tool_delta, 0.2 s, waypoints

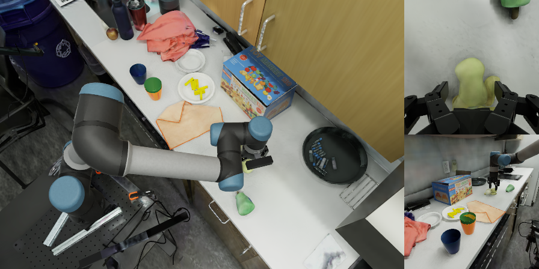R 184 1069 416, -1 100 0, -97 -1 -25, 68. Camera 1120, 0 89 45, 100 0 0

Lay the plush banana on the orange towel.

R500501516500500500500
